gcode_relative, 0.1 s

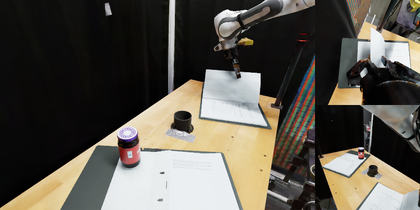R 582 -339 144, -41 -12 -91, -39 92 6, 47. Camera 358 661 474, 55 -67 -50, -77 -63 -1

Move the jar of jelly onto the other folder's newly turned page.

G91 G1 X5.6 Y5.7 Z9.3 A-0.1 B-0.3 C-0.1 S68.8
